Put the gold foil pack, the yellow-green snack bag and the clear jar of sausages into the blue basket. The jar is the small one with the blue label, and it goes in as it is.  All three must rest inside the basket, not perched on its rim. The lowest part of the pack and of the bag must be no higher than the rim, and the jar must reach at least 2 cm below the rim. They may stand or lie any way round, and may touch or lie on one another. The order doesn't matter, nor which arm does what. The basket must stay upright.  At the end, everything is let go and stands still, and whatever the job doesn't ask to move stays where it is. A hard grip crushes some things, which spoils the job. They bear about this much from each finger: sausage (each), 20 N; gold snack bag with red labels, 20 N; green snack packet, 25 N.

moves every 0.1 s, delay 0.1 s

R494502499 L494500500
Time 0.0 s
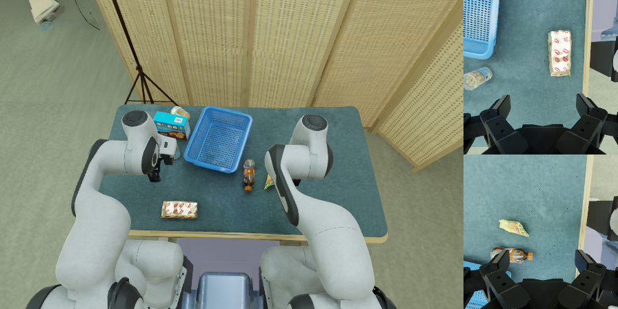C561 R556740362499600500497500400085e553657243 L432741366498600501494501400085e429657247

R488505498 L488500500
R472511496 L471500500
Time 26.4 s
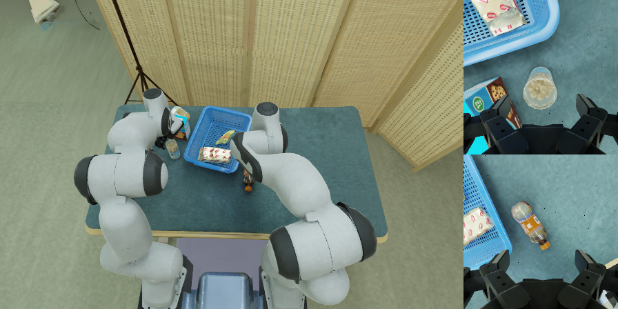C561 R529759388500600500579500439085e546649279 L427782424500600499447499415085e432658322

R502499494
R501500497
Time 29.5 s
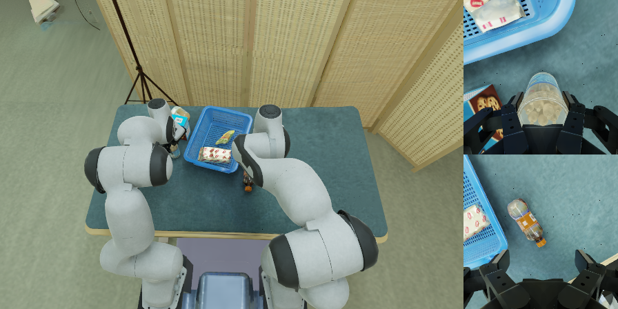C561 R530758385500600500579500439085e546649276 L428796425501600500447500415050e433664331

L499470499
L499477499
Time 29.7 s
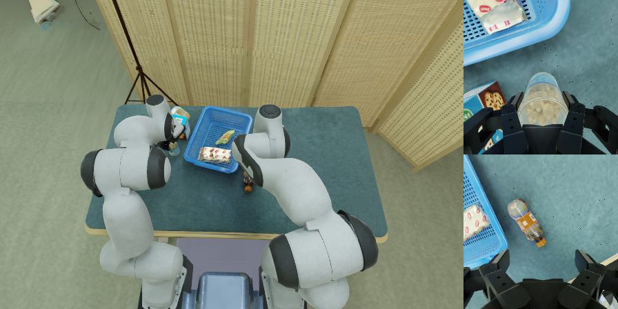C561 R530758385500600500579500439085e546649276 L428790425501600500447500415050e433661328

L499485500
L499496500
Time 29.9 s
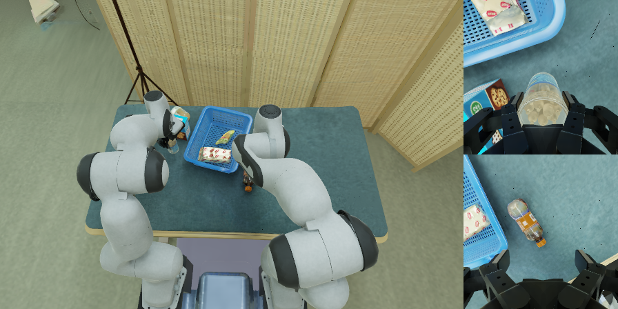C561 R530758385500600500579500439085e546649276 L428786425501600500447500415050e432660325

hold
hold
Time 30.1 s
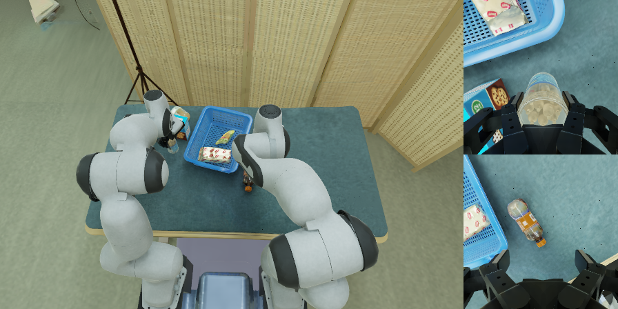C561 R530758385500600500579500439085e546649276 L428785425501600499447500415050e432660325

hold
hold
hold
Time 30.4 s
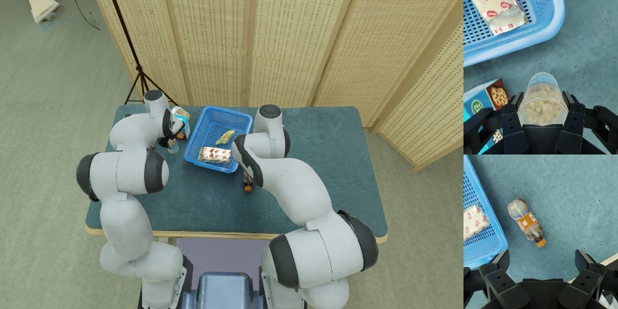C561 R530758385500600500579500439085e546649276 L428785425501600499447500415050e432660325

hold
hold
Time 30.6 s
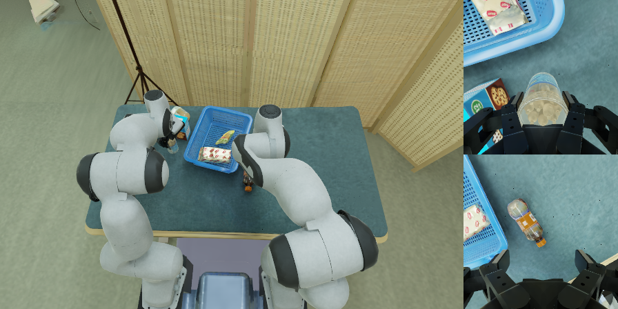C561 R530758385500600500579500439085e546649276 L428785425500600499447500415050e432660325

L500494500
L500488500
L506474504
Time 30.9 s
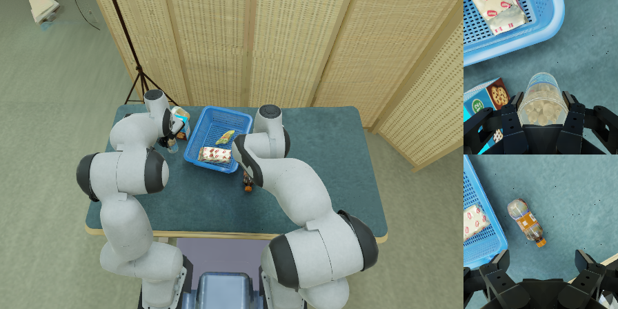C561 R530758385500600500579500439085e546649276 L428784425500600499447500415050e432659324

L511465506500499500490
L520457512500497500490
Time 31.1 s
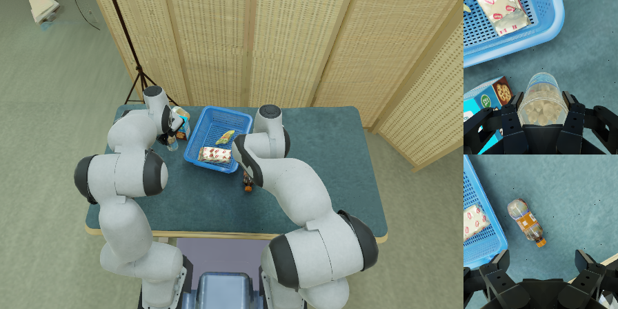C561 R530758385500600500579500439085e546649276 L429778426500600500448500415050e432658322

L524455514500497501490
L529465519500497501490
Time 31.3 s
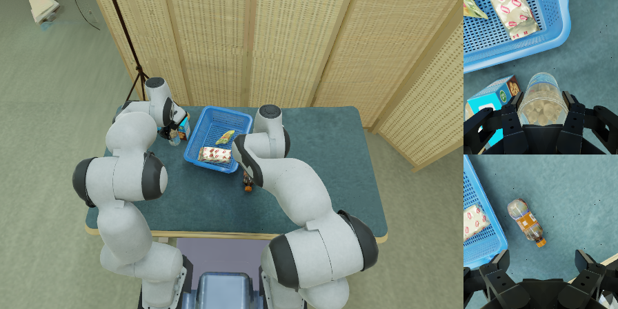C561 R530758385500600500579500439085e546649276 L434768428500600500450500414050e433657319

L533476521500496500490
L542494528499494500490
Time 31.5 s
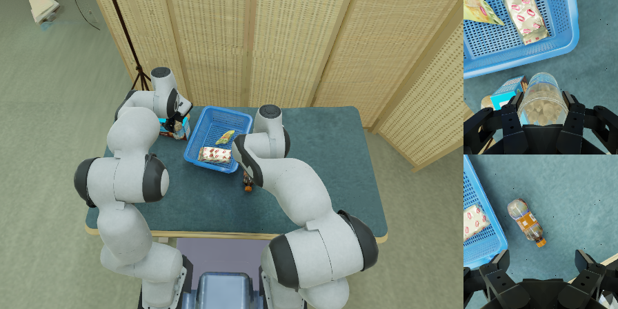C561 R530758385500600500579500439085e546649276 L440761432500600501452500412050e434657320

L550503534499493500490
L556514537500492500490
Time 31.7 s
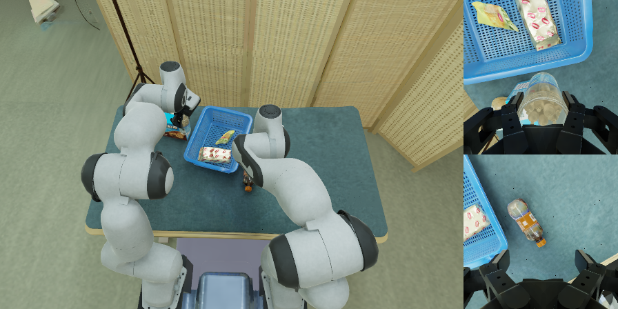C561 R530758385500600500579500439085e546649276 L450760437499600500456500410050e437660324

L554520536500492500490
L545530531499494500490
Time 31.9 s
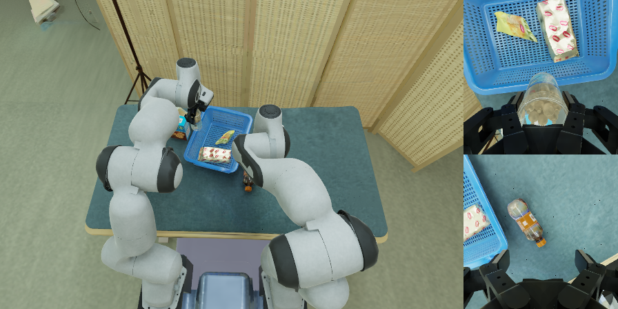C561 R530758385500600500579500439085e546649276 L462763444499600500462500408050e442665331

L540536529499495500490
L529545521500496499490
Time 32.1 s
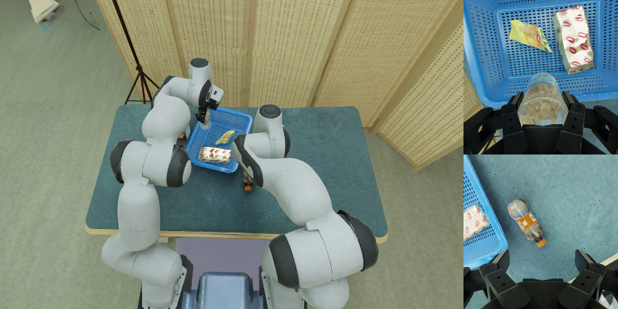C561 R530758385500600500579500439085e546649276 L472770450498600500466499406050e446672338

L522549516
L510546509
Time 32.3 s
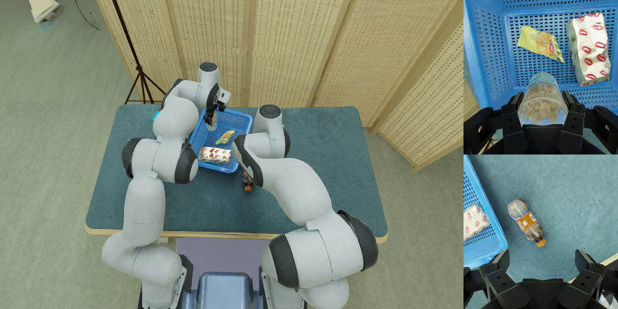C561 R530758385500600500579500439085e546649276 L478780454498600500468499405050e450679344

L506541506500499499490
L503528502
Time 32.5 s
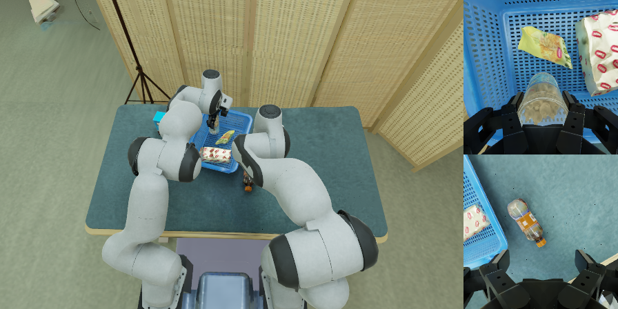C561 R530758385500600500579500439085e546649276 L479790455498600499468499405050e451684348

L502521501
L501513501
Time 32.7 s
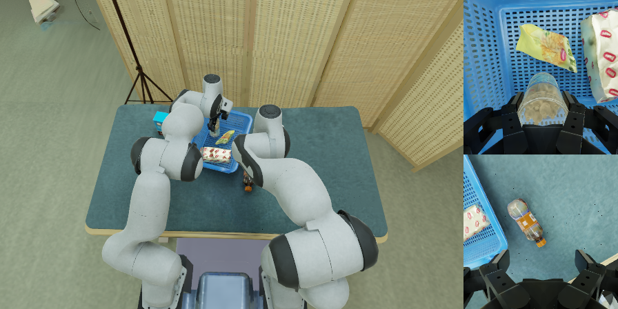C561 R530758385500600500579500439085e546649276 L480796455498600499469499405050e452687349

L501509501
L501505501
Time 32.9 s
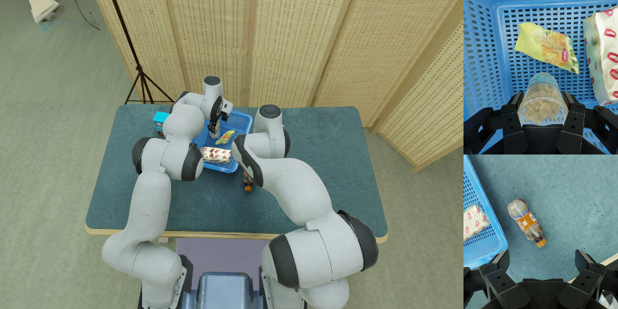C561 R530758385500600500579500439085e546649276 L480798455498600499469499405050e452688350

L501502501
L501501500500500499524
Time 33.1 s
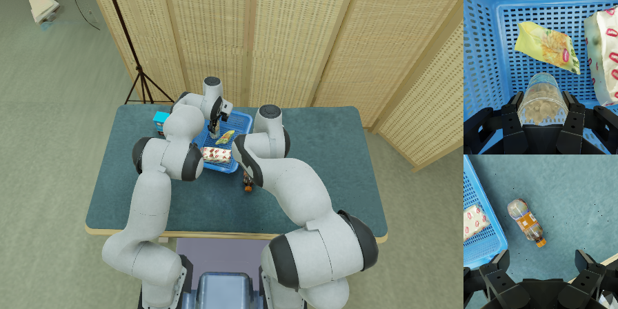C561 R530758385500600500579500439085e546649276 L480799455498600500469499405050e452688350

L501501500500500499524
L501501500500500500524
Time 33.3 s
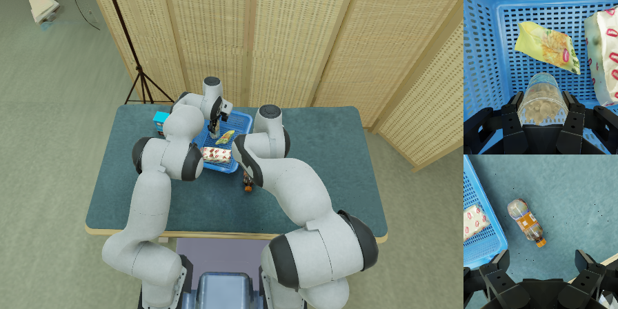C561 R530758385500600500579500439085e546649276 L480799455499600499469499405054e452688350

L501501500500500500516
L500501500500500500507
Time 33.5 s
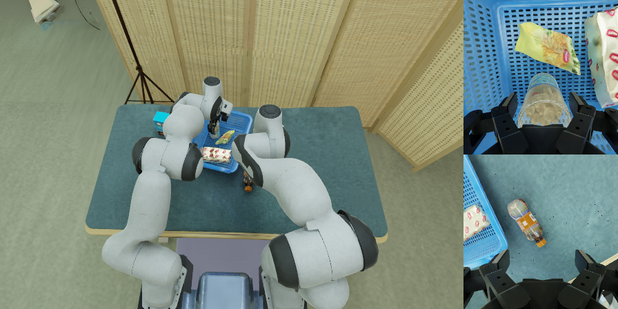C561 R530758385500600500579500439085e546649276 L480799455499600499469499405071e452688350

hold
hold
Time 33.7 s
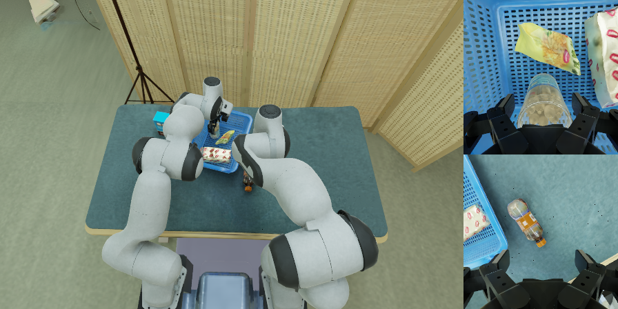C561 R530758385500600500579500439085e546649276 L480799455499600500469499405074e452688350

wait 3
L500494500
L500488500
L500470499
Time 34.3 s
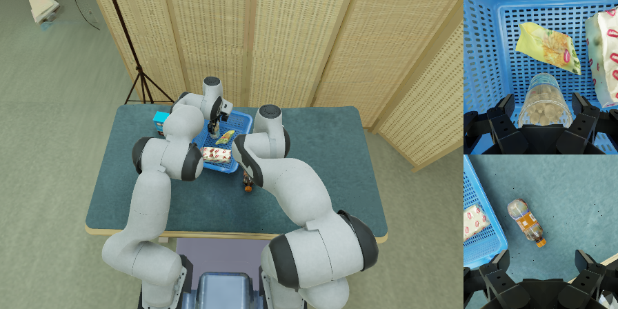C561 R530758385500600500579500439085e546649276 L480798456499600500469499405074e452688350

L500458499
L499449498500500499511
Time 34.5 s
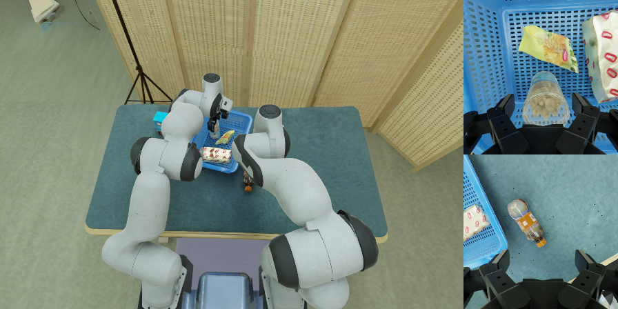C561 R530758385500600500579500439085e546649276 L480791456499600500469500405074e451685348

L498450498500500499511
L498460498500500500508
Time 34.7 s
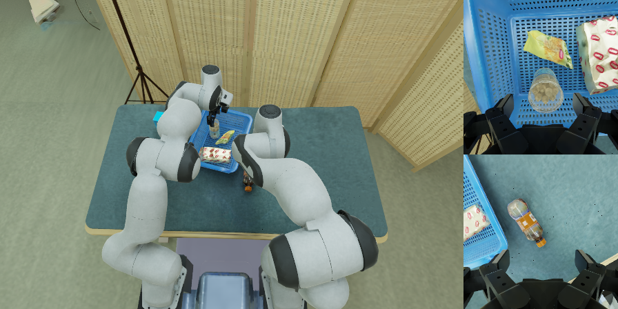C561 R530758385500600500579500439085e546649276 L480780456500600500469500405081e450681346

L500468498
L501482499
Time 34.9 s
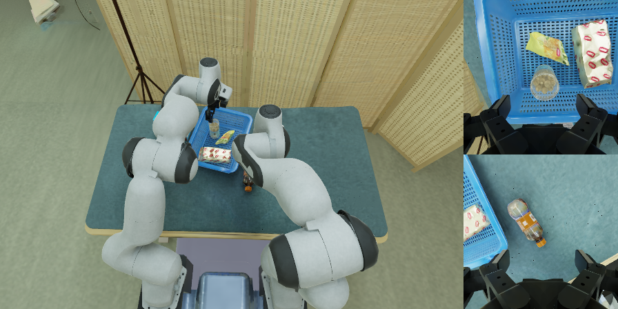C561 R530758385500600500579500439085e546649276 L480772456500600501469501405085e449678344

L499488499
L499495499
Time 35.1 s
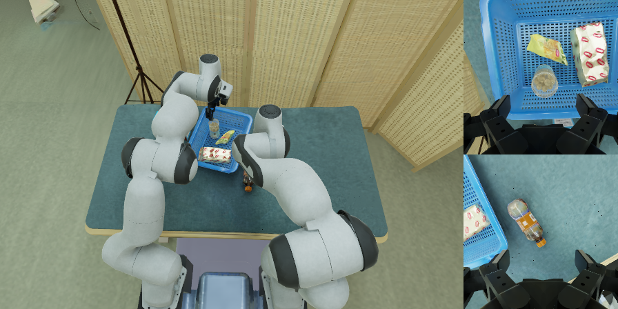C561 R530758385500600500579500439085e546649276 L480768456500600500469500405085e449677343

L499498499
hold
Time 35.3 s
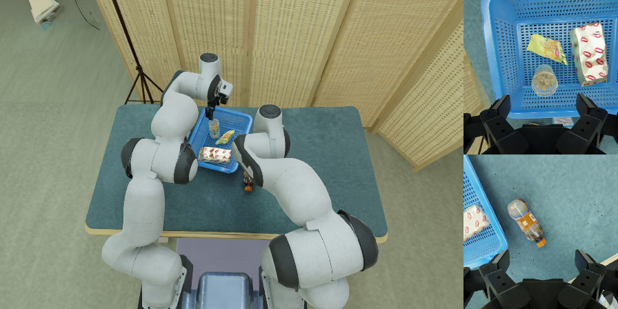C561 R530758385500600500579500439085e546649276 L480767456500600500469500405085e449677343

hold
hold
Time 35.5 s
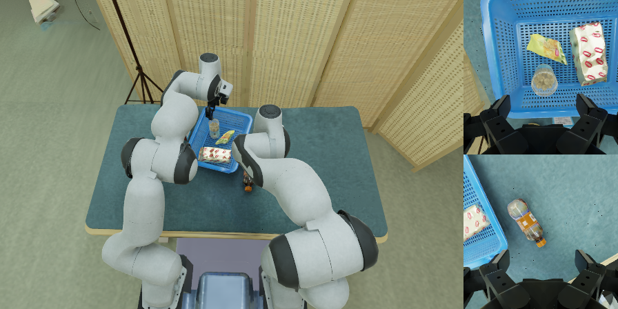C561 R530758385500600500579500439085e546649276 L480767456500600500469500405085e449677343

hold
hold
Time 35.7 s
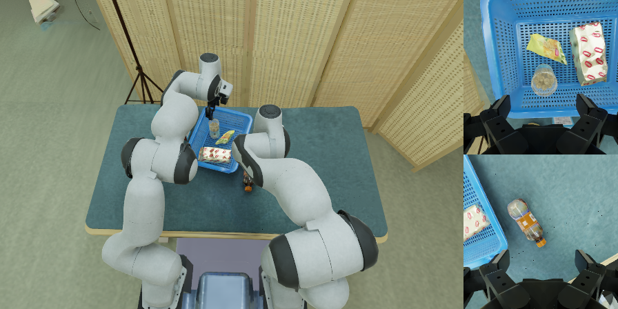C561 R530758385500600500579500439085e546649276 L480767456500600500469500405085e449677343

hold
hold
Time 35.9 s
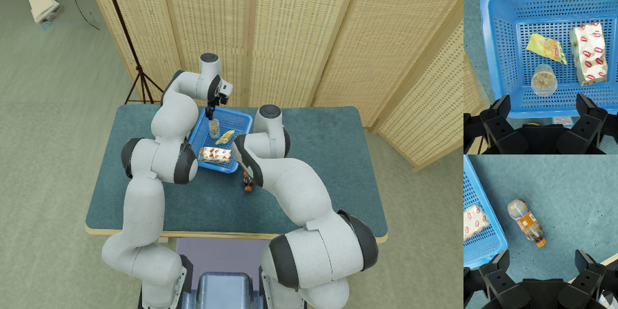C561 R530758385500600500579500439085e546649276 L480767456500600500469500405085e449677343

hold
hold
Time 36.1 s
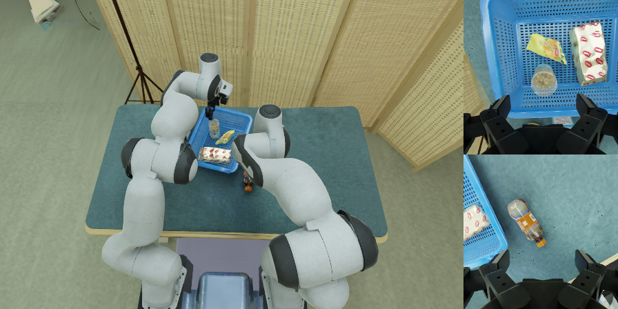C561 R530758385500600500579500439085e546649276 L480767456500600500469500405085e449677343

hold
hold
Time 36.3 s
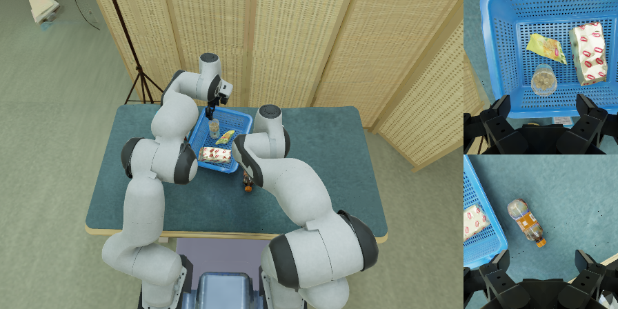C561 R530758385500600500579500439085e546649276 L480767456500600500469500405085e449677343

hold
hold
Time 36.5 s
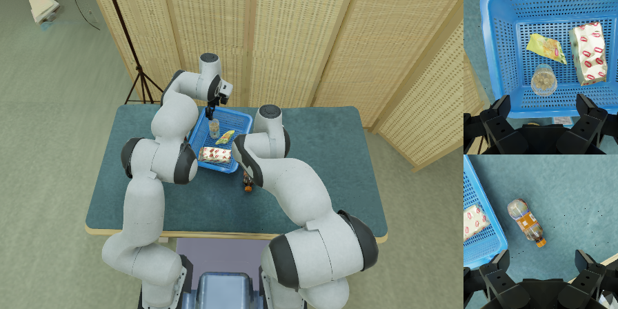C561 R530758385500600500579500439085e546649276 L480767456500600500469500405085e449677343

hold
hold
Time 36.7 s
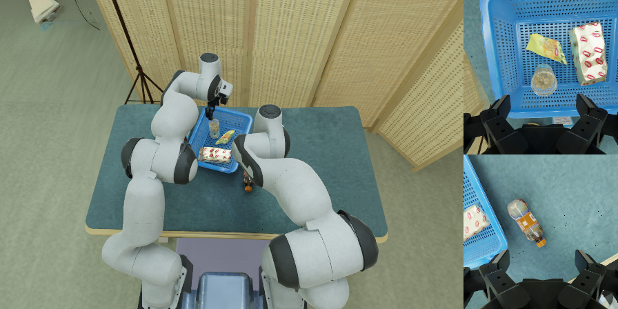C561 R530758385500600500579500439085e546649276 L480767456500600500469500405085e449677343

done
